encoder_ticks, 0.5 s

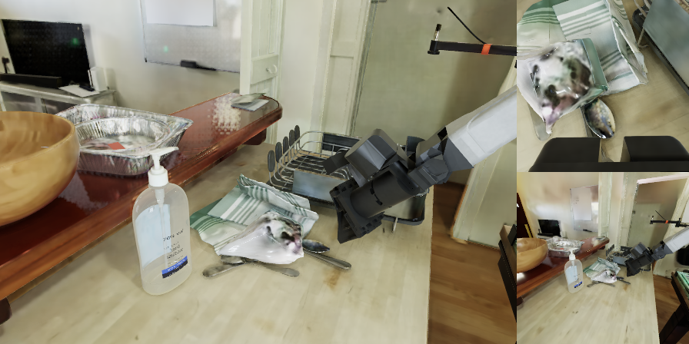R joints 3 101 53 -3 16 19, 397 -15 61, 61 -25 -76, -37 -93 0, 0. Camera 325 557 474, 38 -81 -44, -90 -44 4
2077,3200,2650,2009,2229,2260,0

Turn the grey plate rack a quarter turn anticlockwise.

2078,3208,2653,2010,2236,2265,0
